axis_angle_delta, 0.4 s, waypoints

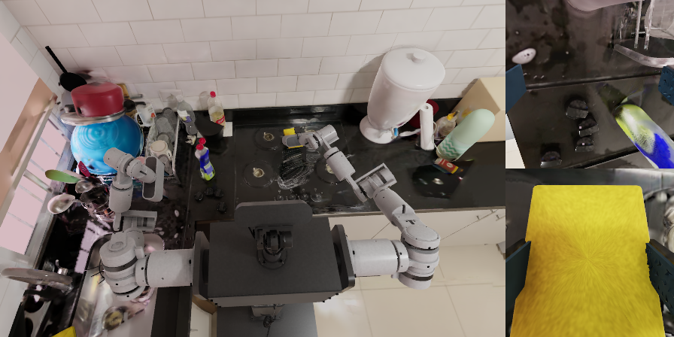R 705 -186 65, 67 9 -74, 13 -99 -1, 69. L 407 414 154, 29 -1 -96, 96 -3 29, 94. Camera -170 41 1221, 52 -1 -86, -5 -100 -2

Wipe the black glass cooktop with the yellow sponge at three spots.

right position: 0.2 0.4 -0.6; rotation: -0.94 0.29 -0.17 0.2; gripper: 5.8
left position: -0.1 0.0 -0.2
